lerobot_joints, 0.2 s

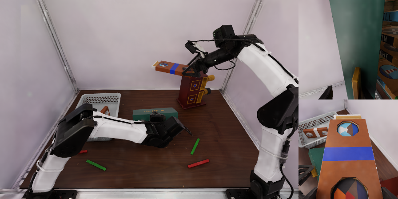R joints 16 112 129 -64 -38 -33, 427 -171 348, 36 74 -58, 90 -44 0, 79. L joints -70 127 92 -14 -70 49, 320 -18 142, 96 12 -26, -27 8 -96, 38. Camera -176 10 659, 77 0 -63, 0 -100 0
{"right_j1.pos": 15.8, "right_j2.pos": 111.5, "right_j3.pos": 128.9, "right_j4.pos": -64.3, "right_j5.pos": -37.7, "right_j6.pos": -32.8, "right_grip.pos": 83, "left_j1.pos": -70.1, "left_j2.pos": 127.3, "left_j3.pos": 92.2, "left_j4.pos": -13.6, "left_j5.pos": -70.5, "left_j6.pos": 49.4, "left_grip.pos": 41}

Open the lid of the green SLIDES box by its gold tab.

{"right_j1.pos": 15.8, "right_j2.pos": 111.5, "right_j3.pos": 128.9, "right_j4.pos": -64.3, "right_j5.pos": -37.7, "right_j6.pos": -32.8, "right_grip.pos": 40, "left_j1.pos": -65.8, "left_j2.pos": 124.7, "left_j3.pos": 97.3, "left_j4.pos": -10.0, "left_j5.pos": -64.7, "left_j6.pos": 56.8, "left_grip.pos": 40}
